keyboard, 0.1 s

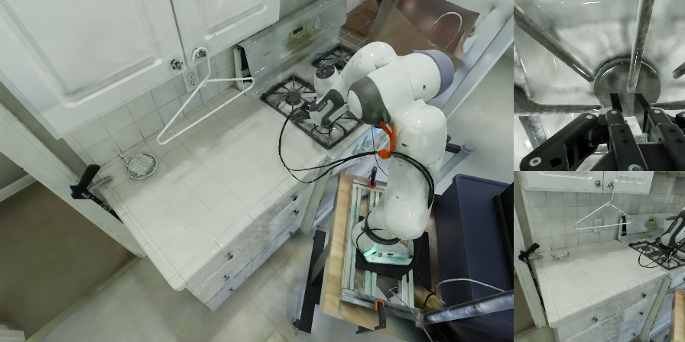R 336 933 907, 29 93 25, -65 0 76, 19. Camera 955, 0 84 55, 100 0 0

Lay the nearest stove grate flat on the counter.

> a1 r9 s1 z31
